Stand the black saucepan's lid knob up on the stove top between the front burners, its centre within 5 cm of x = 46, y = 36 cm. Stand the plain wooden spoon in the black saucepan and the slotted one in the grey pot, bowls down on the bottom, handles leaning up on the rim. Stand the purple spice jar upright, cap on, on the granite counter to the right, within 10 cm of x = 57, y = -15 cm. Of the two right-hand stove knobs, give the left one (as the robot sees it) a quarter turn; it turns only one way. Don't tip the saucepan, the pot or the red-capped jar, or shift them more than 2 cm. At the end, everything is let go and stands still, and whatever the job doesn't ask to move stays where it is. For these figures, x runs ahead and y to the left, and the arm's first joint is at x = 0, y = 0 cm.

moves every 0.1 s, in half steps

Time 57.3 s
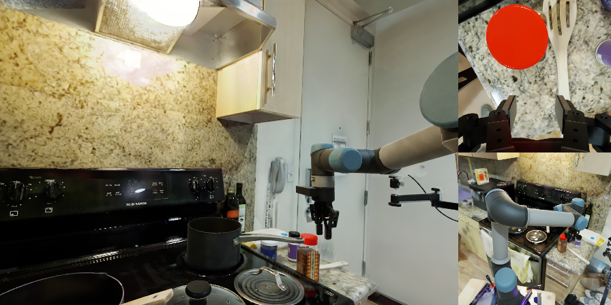C499 R586565455504600498478503597040

R613688633501474516500
R591648600500480515500
R579624576502484512500
R553582545500490508500
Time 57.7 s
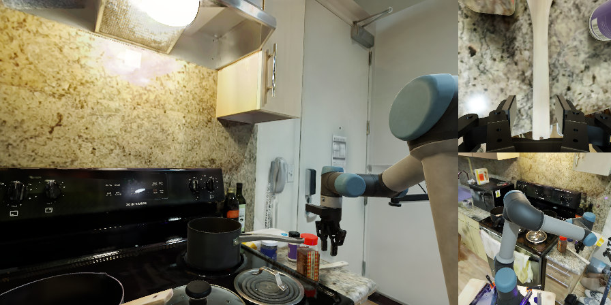C499 R597584468498600499469501595040

R533550526501494504500
R520530511
R510516505
R506510500
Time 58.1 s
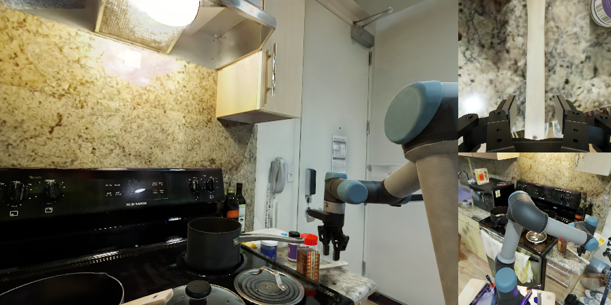C499 R599588471497600499467500594040

R504506499
R504504499
R504502499
hold
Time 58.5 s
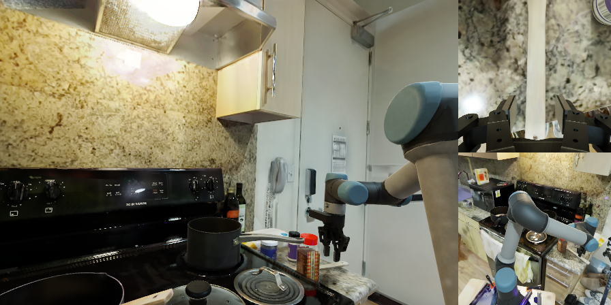C499 R600589470497600499467500594040

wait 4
R498506501
R498510501
R498516501
R498518499
R498520499500502500500
R498518499
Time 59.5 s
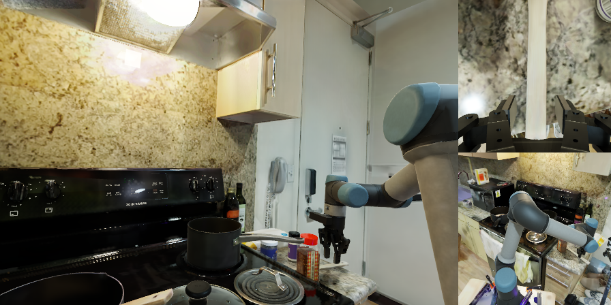C499 R600591470497600499467500595040

R498518501
R498516501
R498514501
R498512501
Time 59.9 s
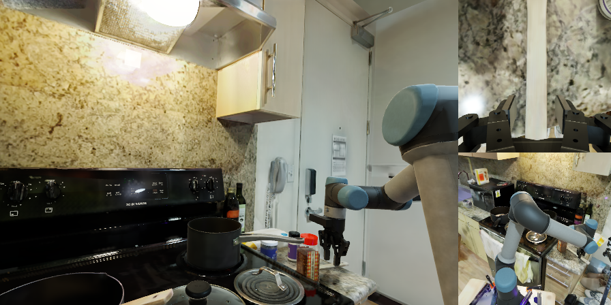C499 R600593470497600499468500595040

R498512499
R498510499
R498510499500502500500
R498510499
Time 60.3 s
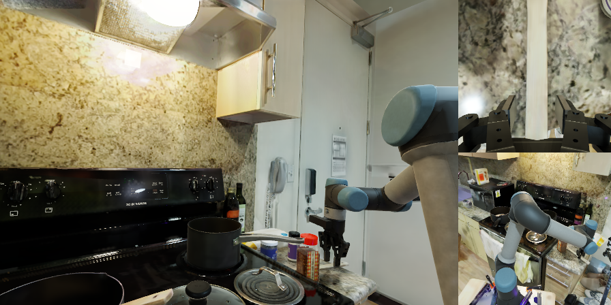C499 R600594470497600499468500595040

R496510501
R496510501
R496510501
R496510501
